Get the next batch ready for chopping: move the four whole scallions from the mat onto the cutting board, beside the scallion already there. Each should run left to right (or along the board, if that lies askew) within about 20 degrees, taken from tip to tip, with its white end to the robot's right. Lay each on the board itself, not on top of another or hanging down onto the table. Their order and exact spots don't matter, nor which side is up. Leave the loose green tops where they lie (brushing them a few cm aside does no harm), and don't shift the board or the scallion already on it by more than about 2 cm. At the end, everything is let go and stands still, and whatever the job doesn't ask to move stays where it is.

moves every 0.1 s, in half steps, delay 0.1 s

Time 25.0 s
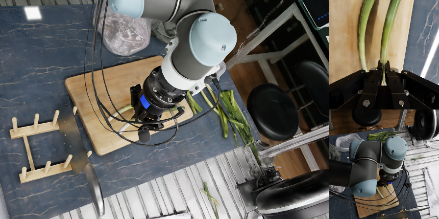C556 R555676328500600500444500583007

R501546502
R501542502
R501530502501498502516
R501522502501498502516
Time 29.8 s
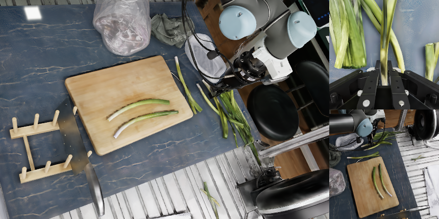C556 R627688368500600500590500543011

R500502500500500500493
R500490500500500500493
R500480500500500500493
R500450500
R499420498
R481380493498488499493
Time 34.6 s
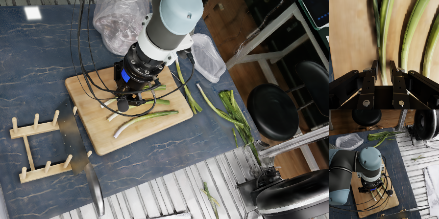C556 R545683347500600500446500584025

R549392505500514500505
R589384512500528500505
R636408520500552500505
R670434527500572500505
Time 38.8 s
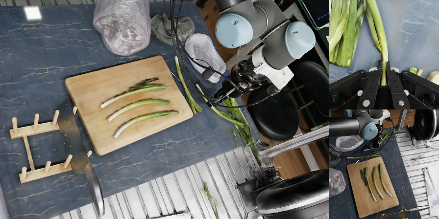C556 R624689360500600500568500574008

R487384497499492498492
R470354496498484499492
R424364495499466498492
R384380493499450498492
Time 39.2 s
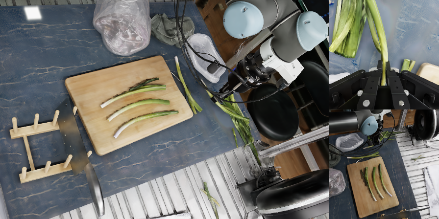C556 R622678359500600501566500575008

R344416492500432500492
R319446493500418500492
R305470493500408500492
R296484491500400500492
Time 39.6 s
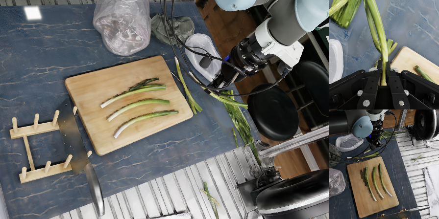C556 R606666358500600501544500590008

R292490492500396500492
R292492490498394499492
R292494492498398499492
R292494492498400499492
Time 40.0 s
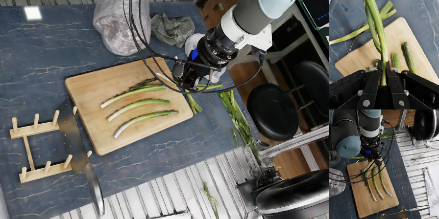C556 R581665357500600501503499600008

R294504492500410500492
R298514492500420500492
R334542495500440500492
R372566497500460500492
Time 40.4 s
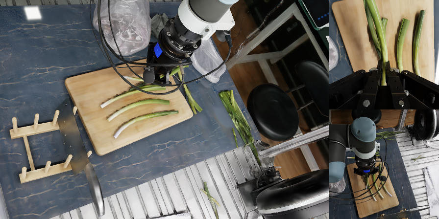C556 R556666356500600500465500594008

R416568499500476500492
R452564499498488501492
R475544499498494501492
R487526499
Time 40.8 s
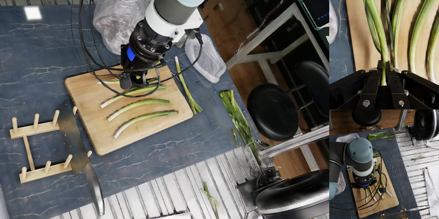C556 R544674355500600500453500588008

R494514500
R496506501
hold
hold
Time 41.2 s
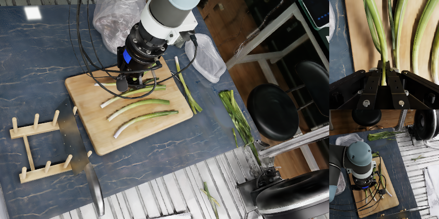C556 R543677355500600500453500588008

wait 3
R499504498
R501512498500502500492
R502528499500508500492
R502542499500512500492
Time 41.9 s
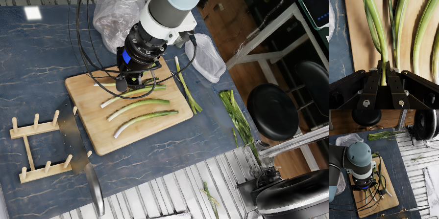C556 R543677355500600500453500588008

R500546500500512500492
R500542500500510500492
R500532500502506499514
R501522502502504499513
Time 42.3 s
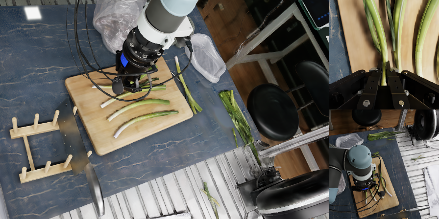C556 R543682355500600500456500590008

R501514502502502499513
R502508501500502500513
R502494501500502500511
R502480499
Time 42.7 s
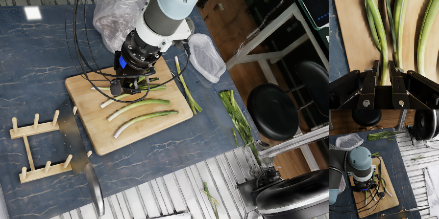C556 R543683355500600500457500591021

R507446502
R509412504500504500500
R546394524500536500500
R581386544500568500500
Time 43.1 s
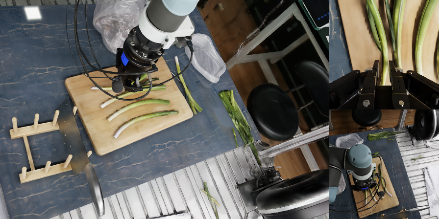C556 R543679356500600500459500591021

R615412563500604500500
R640438577499630498500
R648462583499648498500
R651478584498656501500
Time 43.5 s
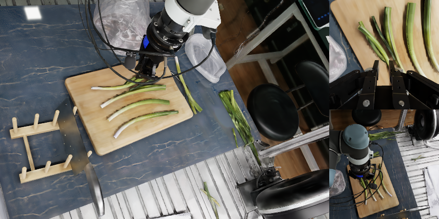C556 R555668362500600500495500600021

R655488587500664500500
R660492590500670500500
R673502597500676500500
R685510604500680500500
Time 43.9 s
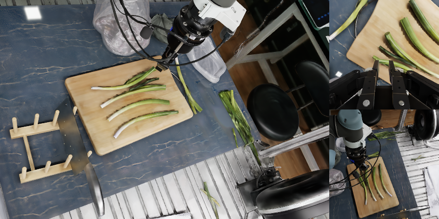C556 R570666371500600500549500587021

R670540593500658500500
R653566586500638500500
R619574568500606500500
R585578551500574500500
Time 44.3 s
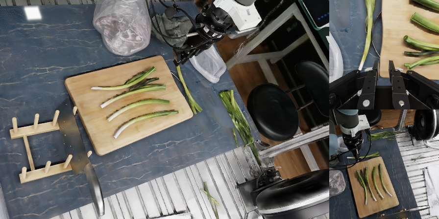C556 R587669379500600500588500548021

R551560533500544500500
R526540518500524500500
R513522509500512500500
R505512505
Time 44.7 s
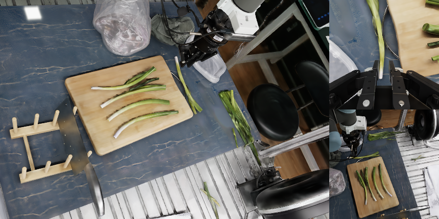C556 R595677384500600500597500525021

R503506503
R502504501
hold
hold
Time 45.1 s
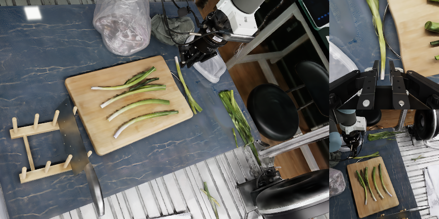C556 R595678384500600500597500523021

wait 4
R500510500
R500522500
R500546500
R499566502
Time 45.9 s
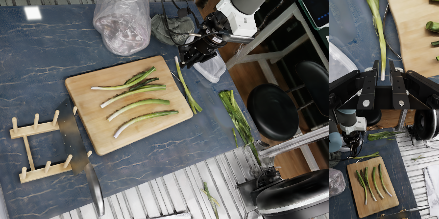C556 R595679384500600500597500523021

R498566501
R498560501
R498542501500500500479
R500528500500500500479
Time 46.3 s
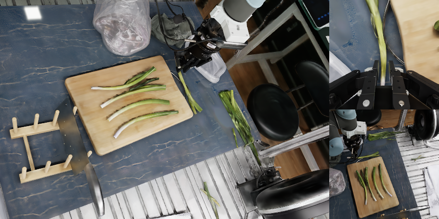C556 R595686385500600500597500523021

R500516500500500500479
R500510500
R498506501500500500487
R498504501500500500493
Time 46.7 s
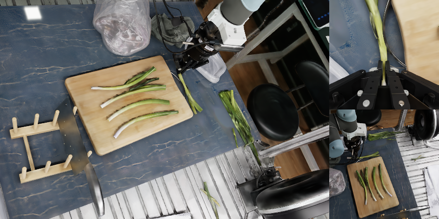C556 R595688384500600500597500523007

R501494504500500500493
R505482505500500500493
R508454506
R508426506
R498384499500484500493
